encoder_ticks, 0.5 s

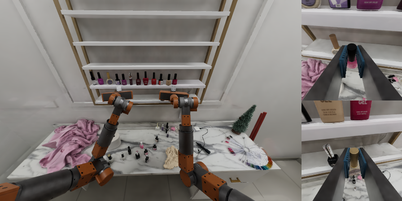R joints 142 -116 -93 -94 -37 78 7, 658 -157 479, 92 -17 -35, -18 -98 0, 15. L joints -126 -111 128 -107 41 97 -30, 649 195 477, 90 15 -42, 17 -99 0, 15. Torso joints 327. Base. Camera 56 0 811, 84 -1 -55, -1 -100 0
3667,725,989,981,1631,2935,2126,15,609,781,3499,836,2513,3153,1711,15,327,0,0,2048

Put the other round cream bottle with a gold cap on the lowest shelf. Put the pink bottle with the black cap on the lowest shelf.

3696,764,969,1036,1660,2928,2171,0,595,801,3485,884,2483,3119,1682,0,327,0,0,2048
